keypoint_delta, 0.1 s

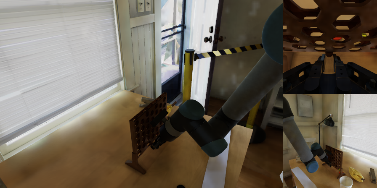R 29 577 590, -44 84 32, 58 0 81, 16. Camera 633, -3 47 88, 100 6 0

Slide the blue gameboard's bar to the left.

R503500499508500513489500486
